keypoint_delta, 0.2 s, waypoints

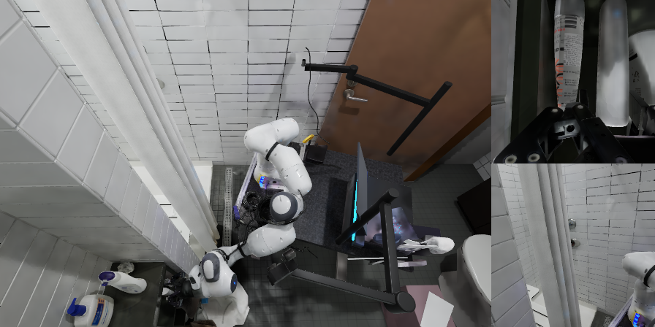R -362 1185 122, -92 39 -3, 4 1 -100, 40. Camera 1120, 0 82 57, 100 0 0

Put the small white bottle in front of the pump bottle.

R493498495499498496499498505
